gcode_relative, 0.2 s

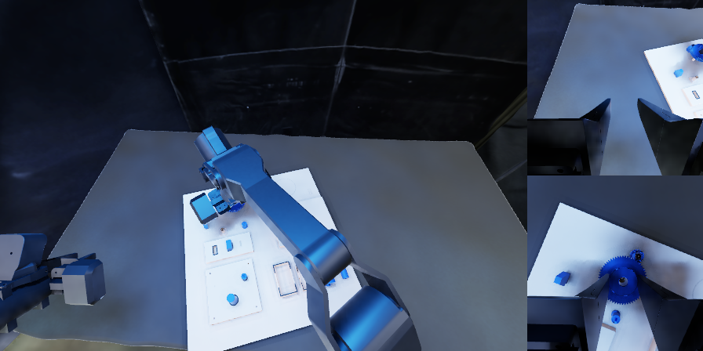R 446 100 60, 29 23 -93, 61 -79 0, 28. L 259 338 154, 67 2 -75, 4 -100 0, 31. Camera 173 -18 561, 57 7 -82, 6 -100 -4

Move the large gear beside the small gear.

T1 G91 G1 X2.1 Y-1.9 Z-1.3 A0.0 B0.0 C0.0 S0.0
T2 G91 G1 X0.0 Y0.0 Z0.0 A0.0 B0.0 C0.0 S31.7
